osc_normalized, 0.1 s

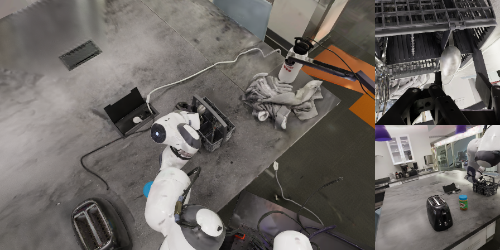R 510 -489 174, -9 -75 -66, 92 -31 23, 49. Camera 274 85 1219, 20 -42 -89, -91 -42 -1

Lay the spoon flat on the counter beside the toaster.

[-0.009, -0.036, -0.028, 0.008, -0.012, 0.017, -0.11]
